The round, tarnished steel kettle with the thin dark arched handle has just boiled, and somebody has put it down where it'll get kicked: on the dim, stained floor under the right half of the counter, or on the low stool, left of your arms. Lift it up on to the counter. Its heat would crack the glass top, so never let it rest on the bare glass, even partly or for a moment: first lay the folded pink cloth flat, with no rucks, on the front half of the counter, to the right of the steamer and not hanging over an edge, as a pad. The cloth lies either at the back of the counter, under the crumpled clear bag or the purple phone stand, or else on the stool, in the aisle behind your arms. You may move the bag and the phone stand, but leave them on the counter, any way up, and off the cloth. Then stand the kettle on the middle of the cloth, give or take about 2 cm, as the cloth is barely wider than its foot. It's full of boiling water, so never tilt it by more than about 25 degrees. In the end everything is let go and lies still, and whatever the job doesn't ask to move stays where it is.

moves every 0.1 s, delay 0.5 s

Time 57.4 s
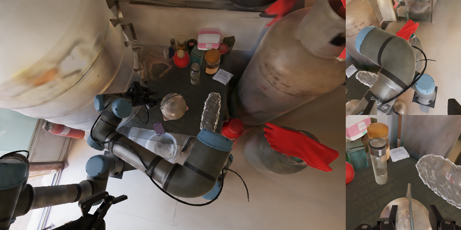C575 R455727332571564530546490412044 L460624216567571522517515402088

hold
hold
hold
hold
hold
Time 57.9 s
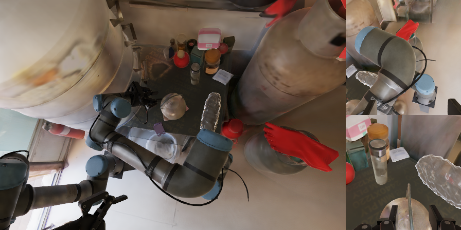C575 R455727332571564530546490412044 L460624216567571522517515402088

hold
hold
hold
hold
hold
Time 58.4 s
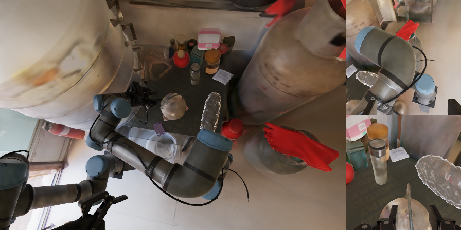C575 R455727331571564530546490412044 L460624216567571522517515402088

done
